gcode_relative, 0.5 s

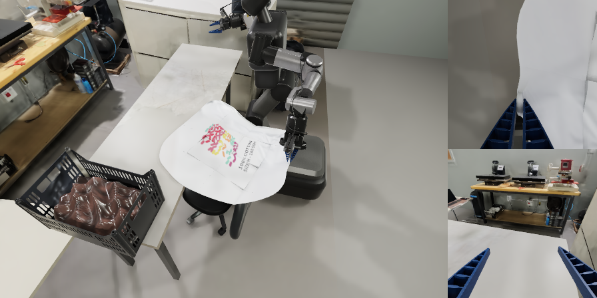R 439 -325 223, 94 23 -25, 25 -97 3, 101. L -249 641 65, -5 40 -91, 99 -13 -11, 9. Camera -143 1451 1016, 18 -63 -76, -97 -26 -1

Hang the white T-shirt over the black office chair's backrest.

T2 G91 G1 X-59.7 Y1.3 Z1.4 A0.7 B2.1 C1.5 S0.0
